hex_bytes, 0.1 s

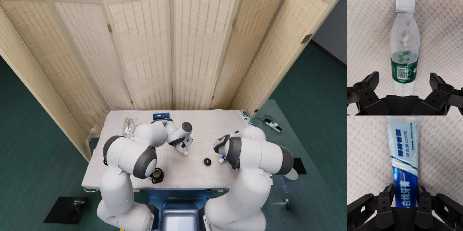R 400 1110 451, 0 100 -1, 62 -1 -78, 37. L 4 1033 545, -18 96 21, -76 1 -66, 85. Camera 1138, -2 79 62, 100 3 0

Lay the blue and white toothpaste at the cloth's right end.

7FE8037FC800800800FFC805801865800800800003
